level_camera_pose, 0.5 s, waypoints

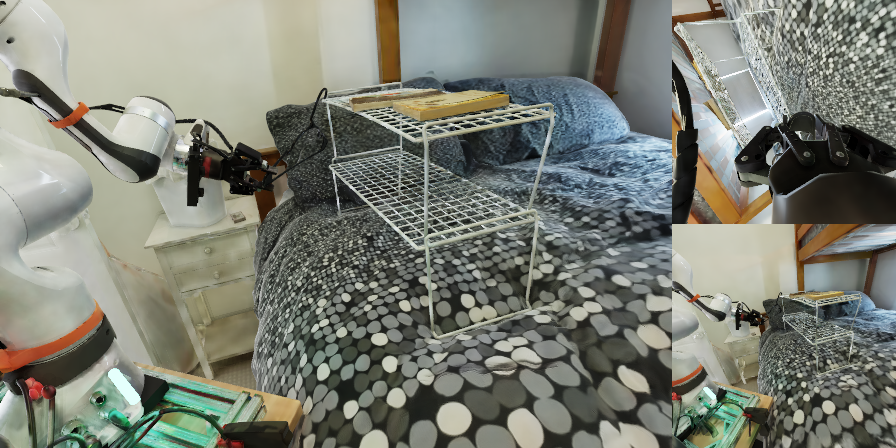R -192 267 845, 91 42 3, -40 86 33, 51. Camera 475, -6 43 90, 99 13 0
R452567461591542503460586533051

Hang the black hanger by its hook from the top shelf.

R456564464594533501468588535010
